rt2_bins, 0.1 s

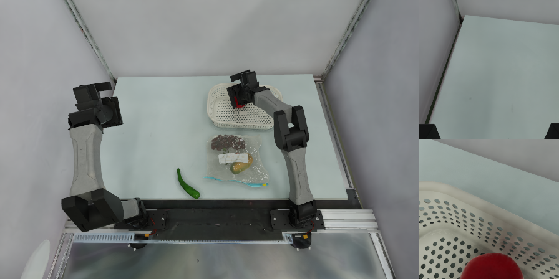R 570 -115 36, 64 30 -71, 42 -91 -1, 74. L 317 382 246, 70 10 -71, 14 -99 0, 38. Camera -177 1 955, 50 3 -87, 0 -100 -3

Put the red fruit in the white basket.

0 128 128 130 128 127 128 0 128 128 128 128 128 128 124
